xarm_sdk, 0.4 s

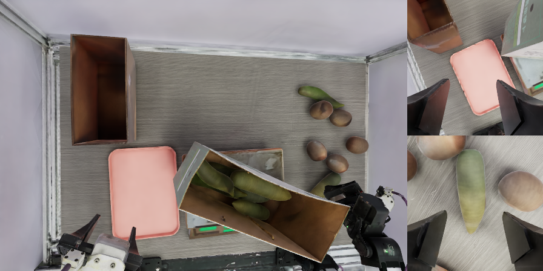R 237 -376 101, 33 -47 -82, -81 -59 1, 76. L 283 290 381, 71 -29 -64, -38 -93 0, 65. Camera 455 204 852, -1 -17 -99, 0 -99 17
right.set_servo_cartesian([237.2, -376.3, 101.1, 179.1, -35.1, -53.2])
right.set_gripper_position(737)
left.set_servo_cartesian([283.4, 290.0, 380.6, 179.8, -50.6, -22.0])
left.set_gripper_position(630)

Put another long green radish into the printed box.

right.set_servo_cartesian([234.9, -366.0, 79.4, 179.3, -31.3, -51.4])
right.set_gripper_position(746)
left.set_servo_cartesian([283.6, 290.0, 380.5, 179.6, -50.5, -21.9])
left.set_gripper_position(629)
